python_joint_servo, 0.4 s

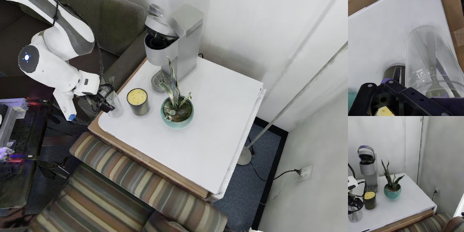R joints 26 25 -9 -138 106 171 -116, 468 80 95, 29 17 -94, -49 87 1, 88. Camera 712 -356 778, 4 45 -89, 100 -8 0
arm.servo_j([0.456, 0.437, -0.151, -2.408, 1.846, 2.989, -2.029])
arm.gripper.move(0.088)

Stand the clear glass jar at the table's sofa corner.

arm.servo_j([0.465, 0.439, -0.152, -2.402, 1.859, 3.000, -2.036])
arm.gripper.move(0.044)
